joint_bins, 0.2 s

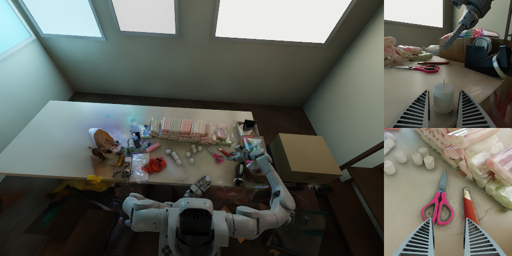R joints -22 -66 -33 -91 32 -37 50, 590 -287 97, 38 49 -78, 79 -62 0, 56. L joints 23 39 106 -90 -29 -35 40, 392 -108 26, 73 -67 -15, -68 -74 1, 53. Camera -114 29 1327, 63 1 -78, 6 -100 3

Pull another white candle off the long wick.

128 128 128 128 128 128 128 119 128 128 128 128 128 128 128 115
